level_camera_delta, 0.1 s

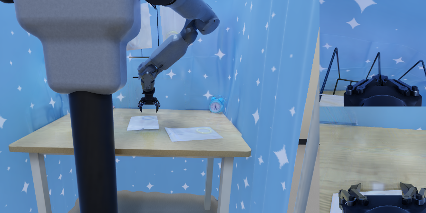R -64 312 1175, -2 85 52, 100 0 5, 88. L -27 -297 1227, 32 73 60, 95 -27 -17, 5. Camera 339, 0 23 97, 100 0 0

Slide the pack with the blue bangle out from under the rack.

R484512513498500499501 L500500500500500500495
